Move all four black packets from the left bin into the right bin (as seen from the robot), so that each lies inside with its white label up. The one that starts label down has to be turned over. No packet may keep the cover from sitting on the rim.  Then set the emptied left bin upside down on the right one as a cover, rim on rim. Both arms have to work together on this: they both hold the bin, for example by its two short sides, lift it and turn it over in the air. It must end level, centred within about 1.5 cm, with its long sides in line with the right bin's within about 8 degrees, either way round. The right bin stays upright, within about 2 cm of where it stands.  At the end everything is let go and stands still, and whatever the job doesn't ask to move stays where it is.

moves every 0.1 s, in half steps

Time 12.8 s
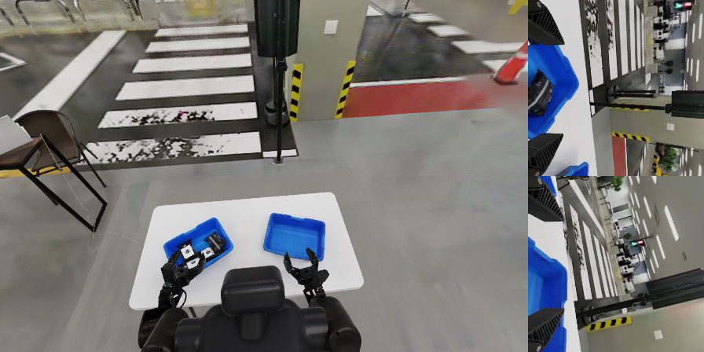C549 R528763370472502596593525527104e548740226 L414755364515527595599499485105e426743223

L501504504496498498480
L500510507493496497480
L504516519487490492483e468514524
L506530530479484488493e462528548
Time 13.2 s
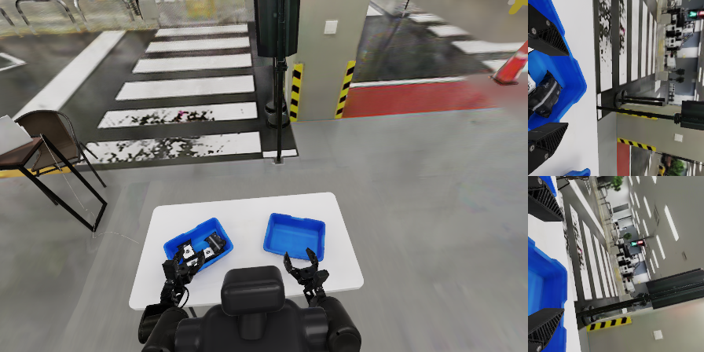C549 R528763370472502596593525527104e548740226 L413758366511533594599494491085e424744225

L511532536474486487500
L510532542473484485500
L507526546475480485500
L509528545474480484500e527540627
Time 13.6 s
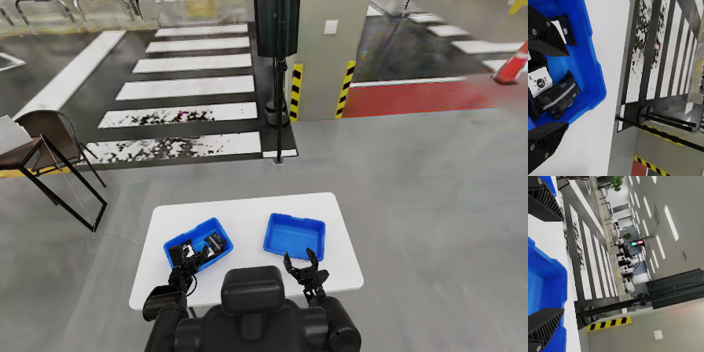C549 R528763370472502596593525527104e548740226 L414769374502555584598482509084e426755249

L509530545474482484500e496526622
L499532544474480484500
L498538543471480483500
L501540543471480483500
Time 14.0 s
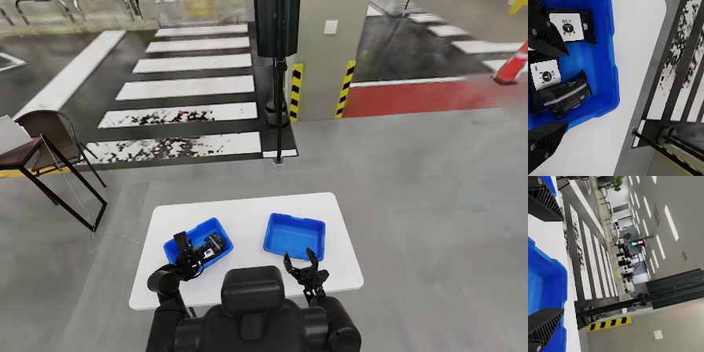C549 R528763370472502596593525527104e548740226 L415777381498571571593476528084e426758271

L502542542470480482500
L508544543470480482500e487488580
L511544544470482482500e488484571
L510544539470482484500
